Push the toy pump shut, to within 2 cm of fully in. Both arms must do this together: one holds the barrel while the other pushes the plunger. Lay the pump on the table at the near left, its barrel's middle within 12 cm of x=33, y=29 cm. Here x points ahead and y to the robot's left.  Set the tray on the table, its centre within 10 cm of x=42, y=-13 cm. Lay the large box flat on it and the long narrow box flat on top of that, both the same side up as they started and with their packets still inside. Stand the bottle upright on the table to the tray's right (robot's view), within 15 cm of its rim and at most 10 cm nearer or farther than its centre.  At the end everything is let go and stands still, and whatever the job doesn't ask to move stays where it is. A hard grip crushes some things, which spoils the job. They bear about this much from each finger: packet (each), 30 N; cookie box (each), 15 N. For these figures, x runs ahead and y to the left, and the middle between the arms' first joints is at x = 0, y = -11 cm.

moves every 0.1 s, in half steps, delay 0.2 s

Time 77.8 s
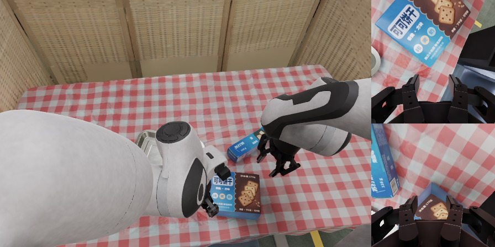C554 R563686339475596486555502417047e576542265 L515685307524596488553476419048e454542250

R506504503 L499504504
R506504503 L499504504
R506504503 L499504504
R506504503 L499504504
R506504503 L501504504
R506504503 L501504504
R506514503 L504516503
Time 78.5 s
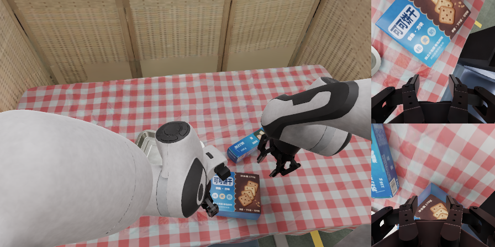C554 R563686339476596486556502417047e576542265 L515685307524596488553476419048e454542250

R503524504 L504528503
R501544504 L507548505
R499562508 L511566506
R499576510 L513578508
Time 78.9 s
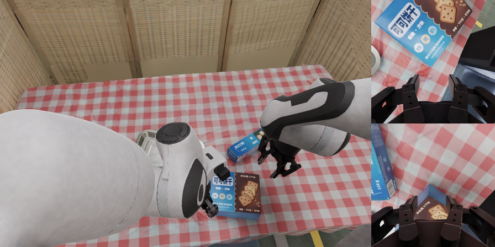C554 R564688338476596485555501417047e574542267 L515686307524596488554476419048e455542251

R505584511503498494500 L515584510
R504576513501498492500 L517574512
R504566513501498492500 L516562514
R497540510 L522536519
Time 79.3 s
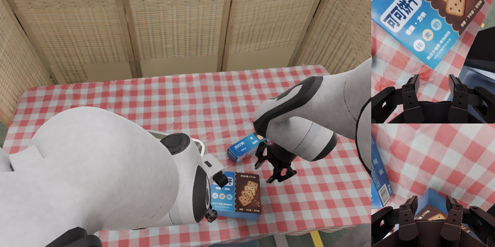C554 R563697338474595485555502417047e564544277 L515696306524596487555476420048e463545257

R491518507 L525514523
R485500504506502501500 L529498526503504496500
R478490501508504503500 L529488526503504494500
R474486497508504503500 L527488524
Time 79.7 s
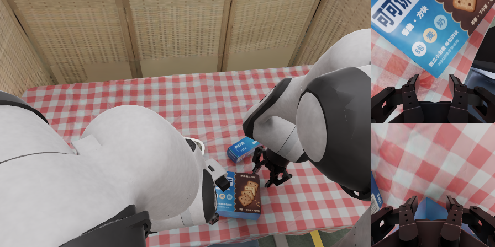C554 R563703337479596482557497418047e555548284 L517702307523597487555476420048e469549262

R469484494508506503500 L525488522
R461484487508506503500 L527492522
R458484480507506505500 L531496522
R455486476507506505500 L533500523
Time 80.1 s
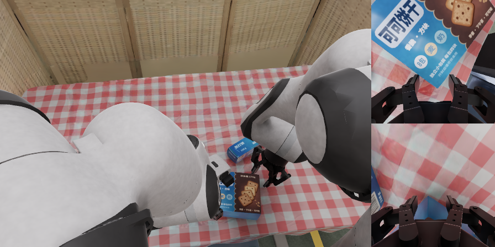C554 R562703337479596482557497418047e555548284 L520701310524596489554477419048e470549263

R455486474505506505500 L537502523
R459472476505506505500 L532486518
R458456478503506506500 L530470518
R452434480503506508500 L524446519
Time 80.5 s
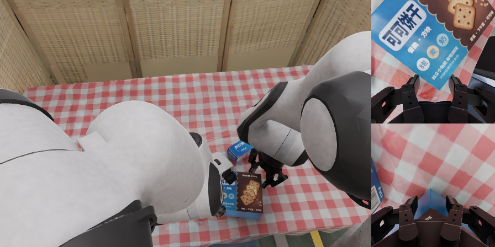C554 R560703336480597484557498418047e556547282 L522700312524596489554477419048e470549263

R446414481505506511500 L518422518
R420400481504508515500 L491400521
R396392480504510519500 L465384522501504494500
R374410477501510520500 L441396520501504494500
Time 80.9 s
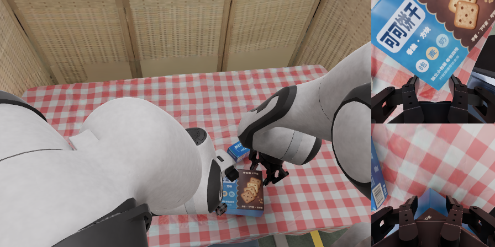C554 R560697337486598484557495418047e562544276 L522698313522597487554477419048e468548262

R362432476500510518500 L429414521503506492500
R373458471498508514500 L439434518503506492500
R376476474497506510500 L441450520503508492500
R376486480497508510500 L440462528505510495500
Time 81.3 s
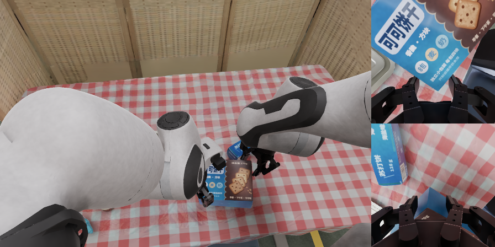C554 R549686340481597488555500416047e571542267 L511689315522597485554476419048e458544257

R381490486497508510500 L447466533505510495500
R379494500497508510500 L446466545505510493500
R380498508497508508500 L447464553505510493500
R388500511495508505500 L454462557507510493500
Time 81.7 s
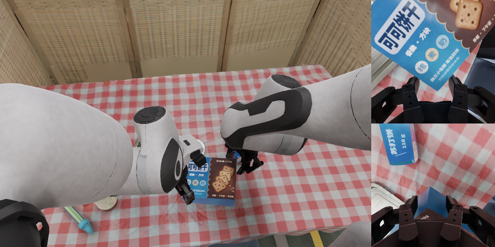C554 R537684340479597488553501415047e569542267 L498688317521596484552475418048e452543255

R388502520496508503500 L455462565507510493500
R391502530496508503500 L458462573505510493500
R399500529496508503500 L466462574505510493500
R400500537495508505500 L467466582503512492500
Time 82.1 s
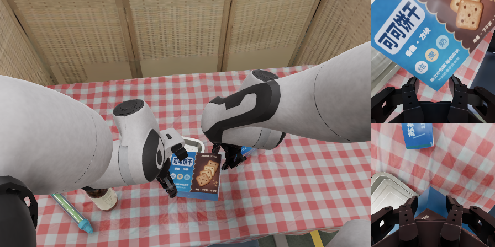C554 R526684345478597489551502414047e562542271 L486688322521597484551476417048e450542256

R399498545495508505500 L468474587503514494500
R406498542495508507500 L475480583503516496500
R405500550495508505500 L474490589500516498500
R404504554495508507500 L474496593500516498500
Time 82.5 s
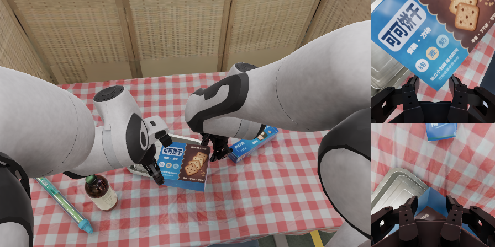C554 R517685352479597490549501413047e553545276 L477685331523596486549476417048e448543258

R409506551495508507500 L478498588500514498500
R411524549495506507500 L483516584500514498500
R415540545495506507500 L485534581500514498500
R428536529495506507500 L500530563501512496500
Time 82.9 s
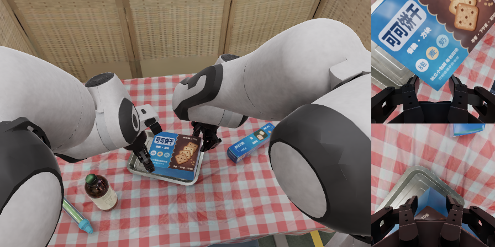C554 R510686362479597490547501412047e545549281 L470686342522596485547476415048e450545265

R439540516495504509500 L512534546499510494500
R449540507497502510500 L524536535501508494500
R453534502498502512500 L529532528501508492500
R456530500498500512500 L533530527503506492500
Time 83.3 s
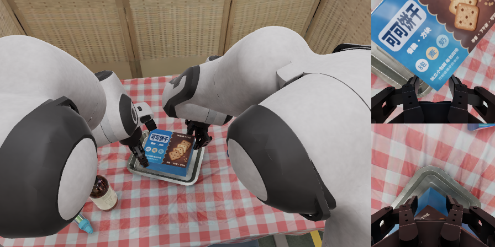C554 R506694367481598489544499410047e537554287 L465693348520597484545476414048e454549274

R455524502500500512500 L533524527505506493500
R455520502502500512500 L533522527505506493500
R468510510502502512500 L517510520507506493500
R478502511503502510500 L506504513505506493500
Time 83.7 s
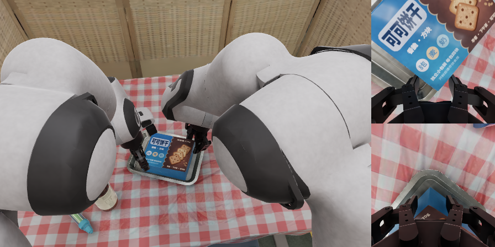C554 R506700367480597488545498411047e534558291 L465699348520596482545475414048e456552279

R486498512503502510500 L499502508505506495500
R492496515503502508500 L492500503504504497500
R500494518503502508500 L486498500504504497500
R503494521503502508500 L482496498504504497500
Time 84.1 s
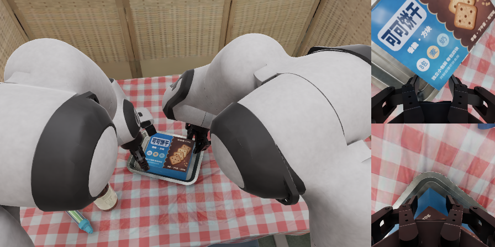C554 R506701367479597488545498411047e534559292 L465700348521596483544475414048e456553280

R505492521501502508500 L480496495503504496500
R506492519501502508500 L479494491503504496500
R506492519501502508500 L479492489503504496500
R504492519503502506500 L481492489503506496500
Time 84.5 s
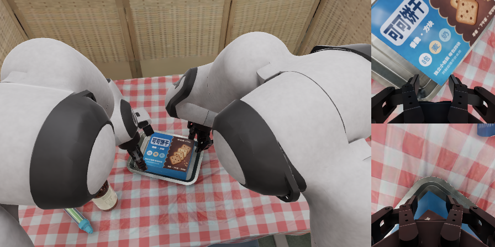C554 R508701369479597488545499411047e535559293 L463700348521596483544475414048e455553280

R500492516503502506500 L487490490504506497500
R494494513501500506500 L491490493504504497500
R492494511501500506500 L495488495504504497500
R491494511501500506500 L497488496504504497500
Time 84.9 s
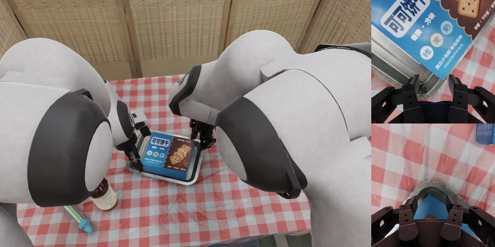C554 R510701370478597488544499410047e535559293 L460701347522596483544475414048e455553280

R492494511503502506500 L497488496504504497500
R492494511503502506500 L497488496504504497500
R493494509501502506500 L497488496
R495496507 L499488496
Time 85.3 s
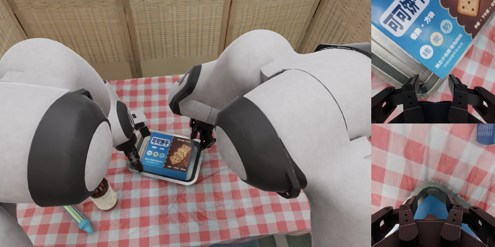C554 R510701370478597488545499411047e535559294 L460701347522596483543475413048e455553280

R496498503 L501490496
R496500499 L504494499
R496500497 L504498499
L504502501
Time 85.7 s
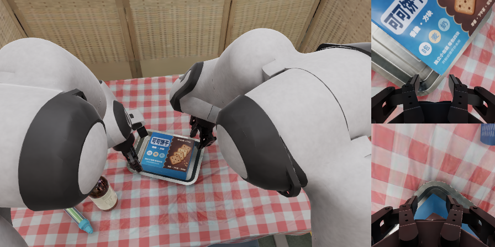C554 R509700371475596489544501410047e536559294 L459699347523596484542476413048e454552279

L504504501
L502504502
L500504502
L498504502
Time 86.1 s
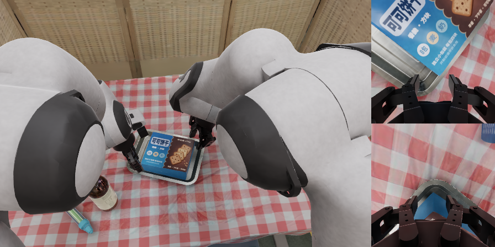C554 R509700371475596488544501410047e536559294 L460699347523596484542476412048e454552278

L498504502
L498504502
L500504502
L500504502
R504484501500498500500 L502486502
R508470503 L506468503
R537448513504488501500 L524442503500494502500
R566426523506480503500 L540416501500488502500
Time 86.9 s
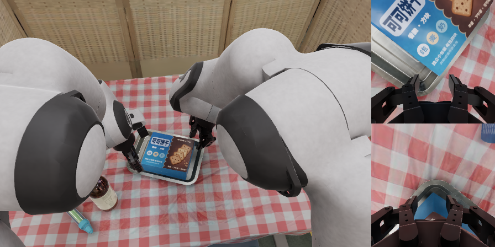C554 R509700371475596488544501410047e536559294 L460698347523596485542476412048e454551278

R589426528505474505500 L561410498499482504500
R599434527505472505500 L574414492500480502500
R602448525505470505500 L579426484498478502500
R573466514504476503500 L555448481497484504500
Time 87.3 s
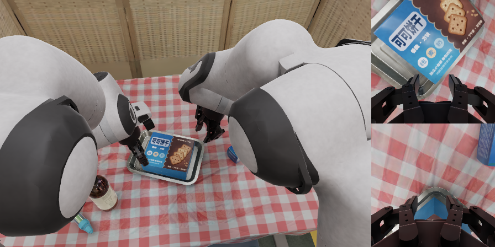C554 R517694376474596489551503414047e540557294 L466691349523597488548478415048e453549273

R567478513504476501484 L555464481497484504483
R569482515504474501484 L561472484497480506483
R580484521506470501485 L574476488499476506484
R568486517504476499500 L560480492501482506500
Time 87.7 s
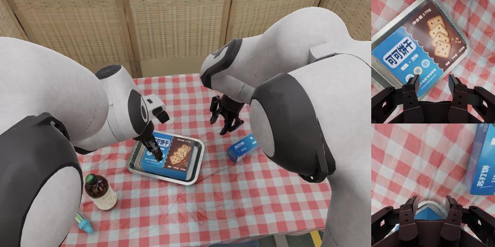C554 R529689380472595488560508420039e546555295 L477684349524597490556478420040e453546267

R576488520504476499500 L564482492503482506500
R580492523504472499500 L565484494503480506500
R587496528504470499500 L575484496503476506500
R572500524503476496500 L559486496501482506500
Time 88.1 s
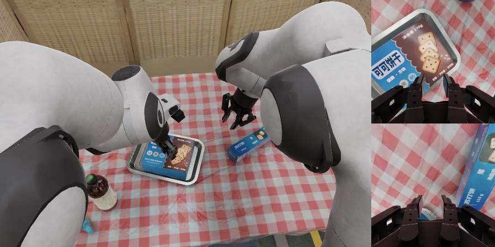C554 R539688383471595488568512428031e550555296 L488682348524597493564479427031e455546265

R577502526503476496500 L563488498501480506500
R581504529503472496500 L568490503503478506500
R589502532502468498500 L578490508503474508500
R573502526501476496500 L563492508503482506500
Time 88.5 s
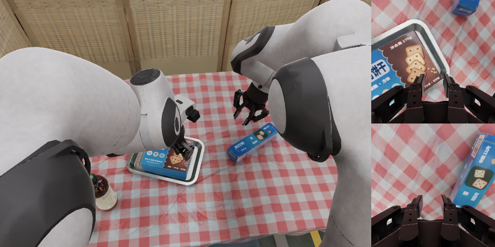C554 R550687387470595488576516437031e553557299 L499681347523597496572480434031e457546264

R577502526503476496500 L569496511503482506500
R579502529503474496500 L573502516503478506500
R587502530502470498500 L582506519503474508500
R571502526500476498500 L568506519501480508500
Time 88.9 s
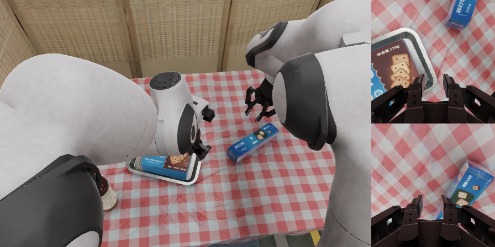C554 R561687391470594487582519446031e557559304 L509680346522597500580482442031e460546263

R573502526502476498500 L576508518501480508500
R573504528503474496500 L580510521503478508500
R575502528503472496500 L586510521503476508500
R558502522501478496500 L568510519503482506500
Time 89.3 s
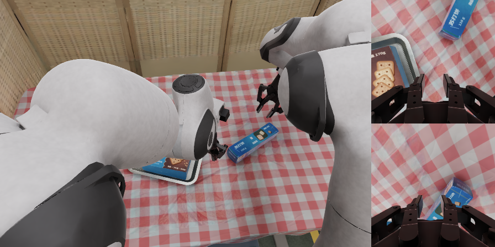C554 R572687395469594486587522456031e560562308 L520680346520598502586484452031e465548264

R546502516499484496500 L564512519503484506500
R535502513499486496500 L554514521503484506500
R529500510499488494500 L550514521503484506500
R525500507499488494500 L546512520503486504500
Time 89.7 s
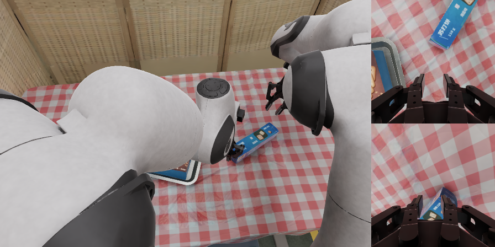C554 R580687398469594485590524464031e563565311 L531681346518598505591485460031e470550266

R524498505499490494500 L540510521503488504500
R522498503499492494500 L528508520503492504500
R518498500497494494500 L521508521503494504500
R514498498497494494500 L517510520503494504500
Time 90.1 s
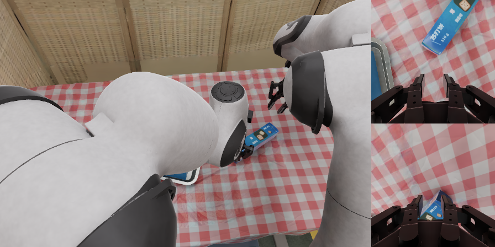C554 R582687399470594485591524467031e564566312 L537683346517598506593486466031e474552267

R512498498497494494500 L515512520503494504500
R512498500497494494500 L518514518503494504500
R512498500497494494500 L518514518503494506500
R510498499 L516510518503496504500
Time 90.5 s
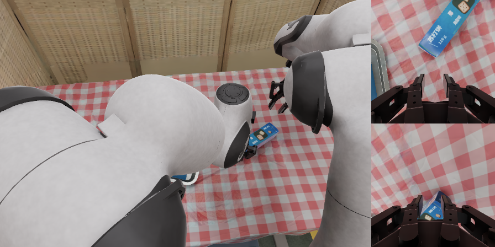C554 R583687399470594484592524468031e565567312 L539685347517598507594486468031e476553268

R506500501 L512506518503496504500
L508502517
L504500517
L504500517
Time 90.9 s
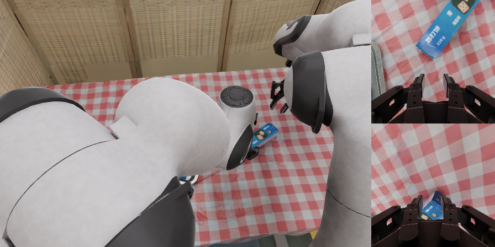C554 R584687399472595483593522471031e565567313 L541686347516598507594487470031e477554268

L504500517
L504500515
L503502510
L501502506
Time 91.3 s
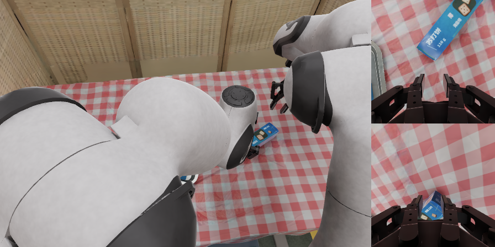C554 R584687399473595483593522471031e565567313 L541686348515598509595488470031e478555268

hold
hold
hold
L496498497
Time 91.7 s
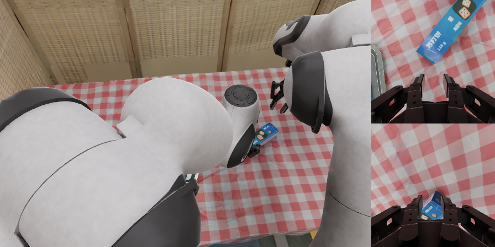C554 R584687399473595483593521470031e565567313 L542686349515598509595489470031e479555269

L498498498
L498498498
L498498498
L498498498
L498498498
R498510498 L498508498
R498520498 L500520498
R498542498500498500500 L502540498498498500500
R498562498500496500500 L504562499
R498576500 L510576501500496498500
R499584504504494501500 L516584504503494496500
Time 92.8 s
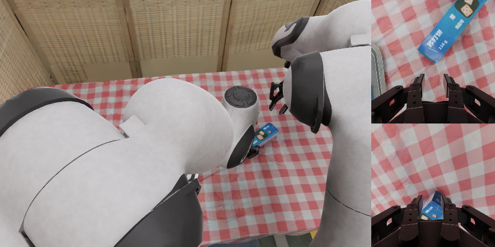C554 R583689398473594481593521470031e565568314 L541688349513599508595490471031e480556270

R499574506506494501500 L519574507503492494500
R501560510508494503500 L519562507501492494500
R497534504508496503500 L522536517501494494500
R494512497508498503500 L523514527501496494500
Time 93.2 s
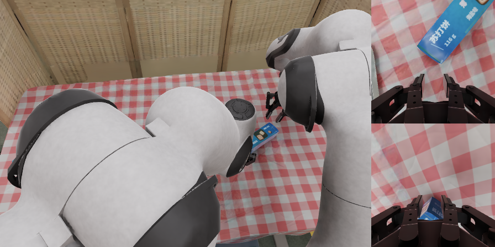C554 R583700397474594479594519471031e565572317 L541699348512599508596491472031e484561273

R493498491507498505500 L524498535503496492500
R490494483509498505500 L524492535501496492500
R487490474509498505500 L520494533501498494500
R484488466509498505500 L518496531
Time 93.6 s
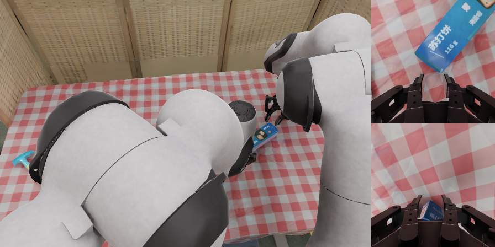C554 R583703396475594478594519472031e565573318 L542701351512599509596491473031e486564276

R478486465510500503500 L523502525
R472486466508500503500 L525506522
R468488470508500503500 L530508520
R465490471508500503500 L532508520
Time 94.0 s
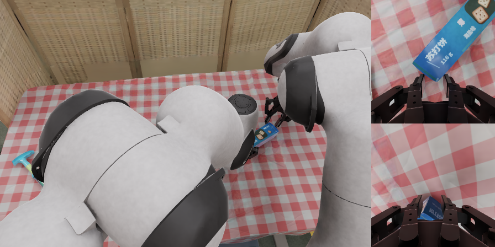C554 R582702393474594479594519472031e565572317 L544700355513599510596490473031e486564277

R469476474508500503500 L524490517
R467458472505500505500 L522474517
R463438471503500506500 L514452516
R460424466 L510432515
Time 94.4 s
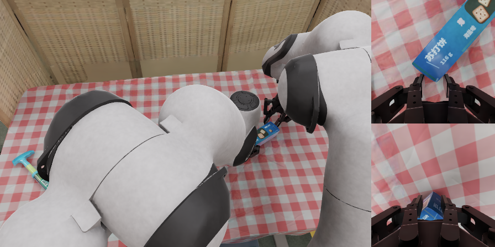C554 R581701393475595481594519473031e564569315 L545700356512599508596490473031e487565277

R443410458499502504500 L491408509503504494500
R428400448497506504500 L474390501505506495500
R403404439497508506500 L446386493505508495500
R384410430495510505500 L425390484505510493500
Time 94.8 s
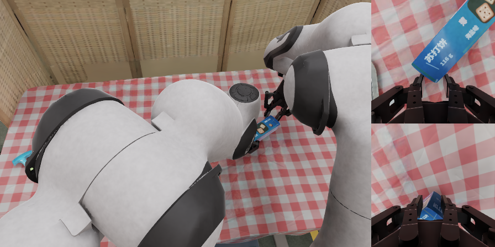C554 R579692394475595484594520473031e564565310 L543694358511599507596491474031e484562276

R375432423495510507500 L416410479505514493500
R375450421493508507500 L414426479505516493500
R389466425495508507500 L430444481507514493500
R393478427495508505500 L436454481507514493500
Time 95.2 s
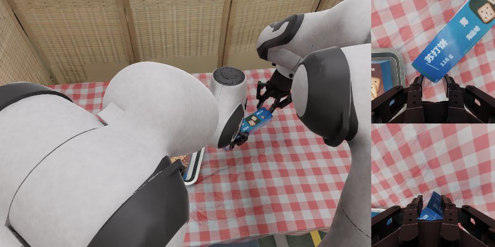C554 R567679392475596486593520469031e562557302 L531682357511599506596491472031e474554271

R392484429495508505500 L438460484507516493500
R400488434497508506500 L443464486507516493500
R394488436497508506500 L439466488509516493500
R390488435499508506500 L435466487509516493500
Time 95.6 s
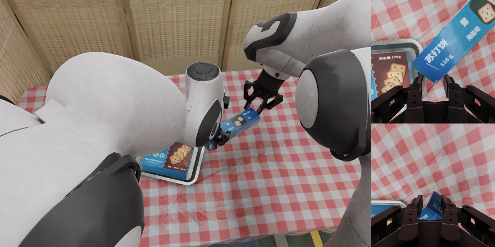C554 R555676388473595485592520465031e560553296 L517678354511599505594491468031e466549266

R395488438499508506500 L443466488509514491500
R391488437499510506500 L439468488509514491500
R389490437499510506500 L435468487509516491500
R397490440499510506500 L445470489509514491500
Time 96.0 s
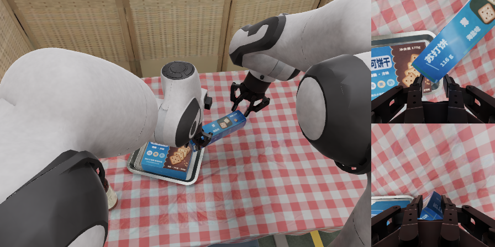C554 R544675385473595486590520462031e558551292 L504677352511599504593491465031e459546263

R393492440499510506500 L441472486509514491500
R389494439499510506500 L439472486509516491500
R397494440501510508500 L447474487509514493500
R393498440501510508500 L443478486509516493500
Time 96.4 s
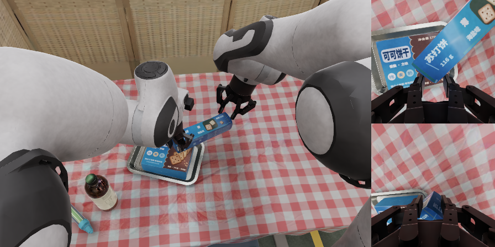C554 R532674381474595486589519458031e556550289 L491676351512599503591490461031e453544260

R389502439501512508500 L440482484509516493500
R397504442499512510500 L448484485509516493500
R395514442499512510500 L448496485509514493500
R394524444499512510500 L448506485509514493500
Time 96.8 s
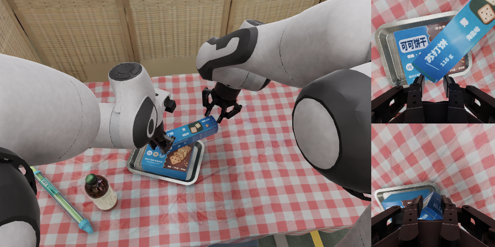C554 R521674378474596488588518455031e554549287 L478676349513599502590489457031e449543258

R416522451501510508500 L471504490511512493500
R433532459501508508500 L491514495511510493500
R450542467499506508500 L508522499511508491500
R461550473499506508500 L522528503511506491500
